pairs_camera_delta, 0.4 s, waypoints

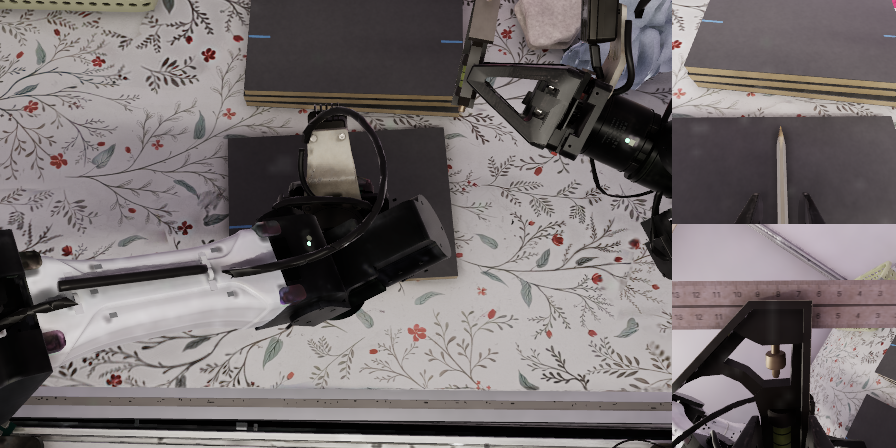R 126 -125 706, -91 -41 1, 12 -24 96, 27. L -1 -41 857, 1 -51 86, 100 -4 -4, 20. Camera 875, -1 -30 -95

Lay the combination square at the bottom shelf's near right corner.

R: position x=-20 y=-2 z=+0 rotation rx=+0.3 ry=+0.1 rz=+0.3 grip=-27 | L: position x=-16 y=-17 z=-37 rotation rx=+1.3 ry=+17.7 rz=+4.1 grip=+38
